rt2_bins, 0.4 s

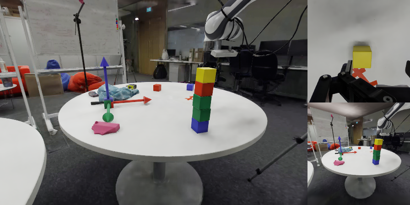R 653 -129 142, 0 -1 -100, 37 93 -1, 89. Camera 236 660 308, 70 -64 -32, -67 -74 0

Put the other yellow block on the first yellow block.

0 132 116 111 128 128 128 1
